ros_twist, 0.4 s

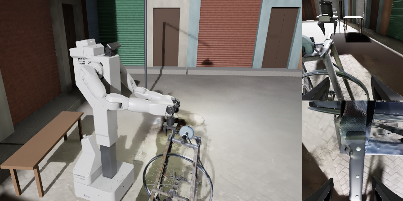R 737 -225 987, 1 -6 -100, 99 12 0, 52. L 612 171 1017, 0 -100 0, -100 0 0, 56. Base. Camera 1210 -1716 1840, -36 87 -34, 92 39 0

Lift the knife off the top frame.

right_twist: {linear: {x: 0.002, y: 0.001, z: -0.030}, angular: {x: 0.01, y: 0.00, z: 0.00}}
right_gripper: {position: 0.053}
left_twist: {linear: {x: 0.000, y: 0.000, z: 0.000}, angular: {x: 0.00, y: 0.00, z: 0.00}}
left_gripper: {position: 0.056}
cmd_vel: {linear: {x: 0.000, y: 0.000}, angular: {z: 0.000}}
